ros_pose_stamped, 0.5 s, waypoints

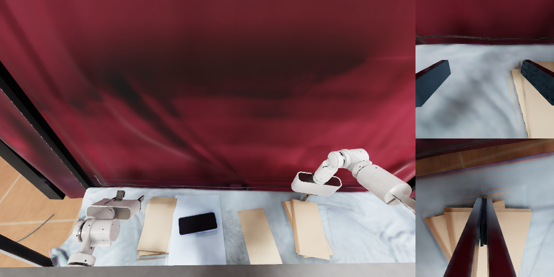R 511 -438 21, 9 -1 -100, -18 -98 -1, 0. L 495 343 72, 70 -4 -71, -5 -100 0, 94. Base. Camera 57 -2 865, 71 0 -70, -1 -100 -1
right_pose: {position: {x: 0.5105, y: -0.4378, z: 0.0211}, orientation: {x: 0.995, y: -0.091, z: 0.045, w: 0.000}}
right_gripper: {position: 0.0000}
left_pose: {position: {x: 0.4948, y: 0.3432, z: 0.0719}, orientation: {x: 0.924, y: -0.023, z: 0.382, w: 0.010}}
left_gripper: {position: 0.0940}
base: {forward: 0.0000, left: 0.0000, turn_left: 0.000}

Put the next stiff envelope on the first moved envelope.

right_pose: {position: {x: 0.5055, y: -0.4360, z: 0.0217}, orientation: {x: 0.995, y: -0.091, z: 0.045, w: 0.000}}
left_pose: {position: {x: 0.4947, y: 0.3434, z: 0.0719}, orientation: {x: 0.924, y: -0.023, z: 0.382, w: 0.010}}
